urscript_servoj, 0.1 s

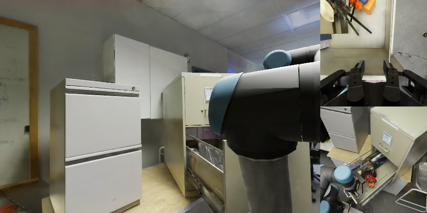R joints -259 -117 95 -68 -90 -52, 181 -239 446, 0 0 -100, -46 -89 0, 36. Camera -27 518 539, 80 -59 3, -59 -80 -2
servoj([-4.5249, -2.0467, 1.6635, -1.1844, -1.5712, -0.9039])
rq_move(146)

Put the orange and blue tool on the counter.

servoj([-4.5182, -2.0213, 1.5940, -1.1405, -1.5712, -0.8971])
rq_move(25)
